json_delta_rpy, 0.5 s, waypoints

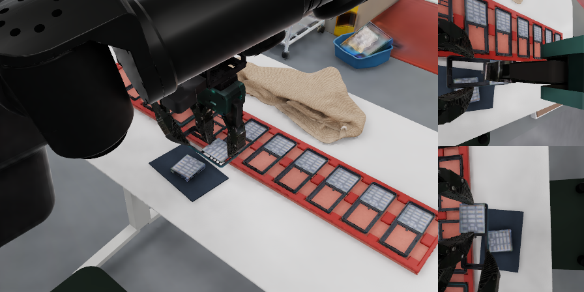R 388 -54 73, 1 0 -100, 2 100 1, 51. L 388 12 62, -1 -70 -71, -100 2 0, 54. Camera -182 -559 763, 55 49 -67, 67 -75 0

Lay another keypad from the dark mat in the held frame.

{"right": {"position": {"x": 0.3, "y": 0.8, "z": -4.7}, "rotation": {"roll": 0.2, "pitch": 0.1, "yaw": -0.3}, "grip": 0.50}, "left": {"position": {"x": 0.2, "y": 0.0, "z": 0.1}, "grip": 0.43}}
